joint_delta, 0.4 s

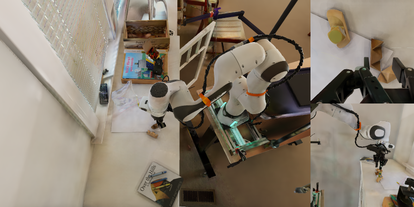R joints 9 -5 -9 -120 -1 115 -7, 528 6 66, 0 0 -100, -14 99 0, 41. Camera 657 392 1080, -13 -44 -89, -96 29 0

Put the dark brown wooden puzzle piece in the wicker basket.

R499517499470502547513499
